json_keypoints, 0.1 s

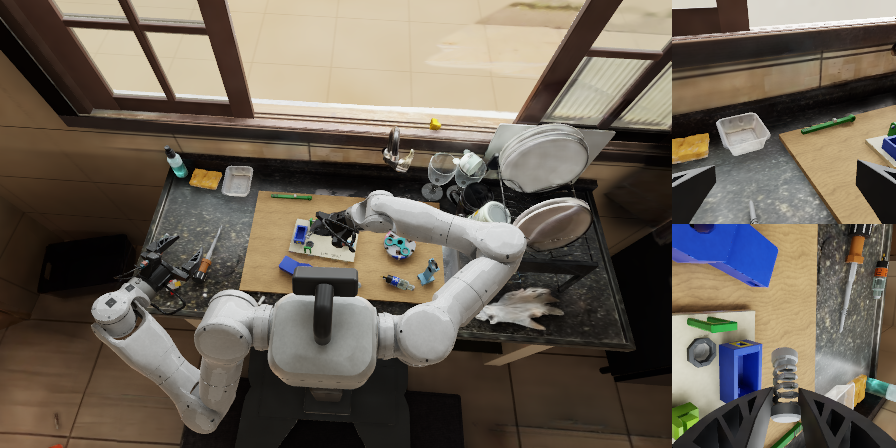R 366 60 147, 6 75 -66, 5 66 75, 15. L 256 412 215, 88 -38 -28, -39 -92 -1, 90. Camera -178 -25 1209, 47 2 -88, 6 -100 1
{"right": {"points": [358.1, -30.1, 225.8, 364.7, 48.2, 133.4, 366.5, 71.2, 159.7]}, "left": {"points": [149.5, 457.4, 248.5, 233.9, 361.8, 214.4, 277.2, 462.7, 215.9]}}

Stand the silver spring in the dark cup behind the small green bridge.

{"right": {"points": [358.0, -26.5, 228.2, 366.9, 56.0, 140.9, 364.4, 69.4, 155.6]}}
